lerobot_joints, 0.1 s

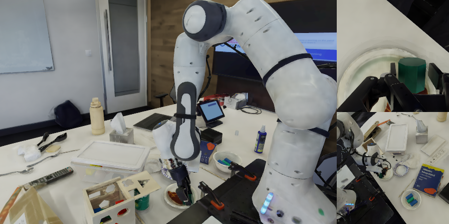R joints 7 44 1 -140 -30 160 2, 297 47 35, -36 -20 -91, -57 82 4, 52. Camera -111 556 653, 69 -63 -34, -67 -75 3
{"j1.pos": 6.6, "j2.pos": 43.8, "j3.pos": 1.3, "j4.pos": -140.4, "j5.pos": -29.5, "j6.pos": 159.9, "j7.pos": 1.5, "grip.pos": 59}

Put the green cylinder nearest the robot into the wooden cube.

{"j1.pos": 6.4, "j2.pos": 43.9, "j3.pos": 1.4, "j4.pos": -140.1, "j5.pos": -29.5, "j6.pos": 159.7, "j7.pos": 1.3, "grip.pos": 12}
